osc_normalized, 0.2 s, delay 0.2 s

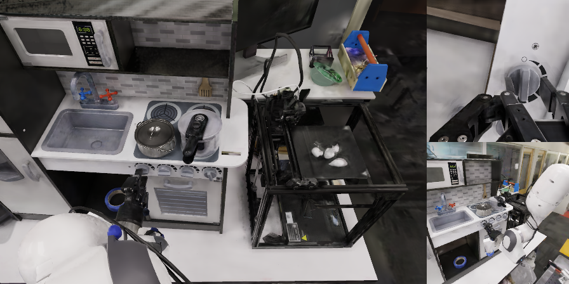R 601 190 465, 100 -3 0, 1 20 98, 35. Camera 94 -45 1249, 64 1 -77, 3 -100 1

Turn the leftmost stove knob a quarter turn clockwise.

[-0.003, -0.001, 0.001, 0.000, 0.000, 0.000, 0.20]
